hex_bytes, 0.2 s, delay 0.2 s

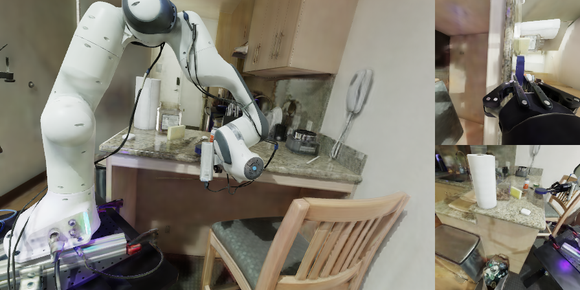R 26 306 905, -33 24 91, -6 -97 23, 21. Camera 336, 4 28 96, 99 -15 0

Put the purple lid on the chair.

8007B780B804803811DF4
